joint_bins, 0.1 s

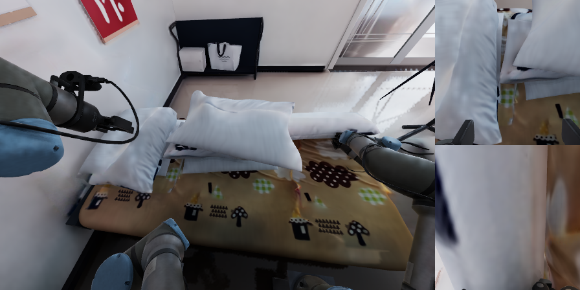R joints -115 -158 -53 -163 -133 -99, 835 -647 131, 94 30 -19, -18 -6 -98, 17. L joints -45 -54 -110 -85 72 40, 373 375 570, 49 1 -87, 3 -100 0, 88. Camera 68 -3 907, 62 11 -78, 12 -99 -5

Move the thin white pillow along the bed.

129 126 132 124 129 126 0 128 128 128 128 128 128 255
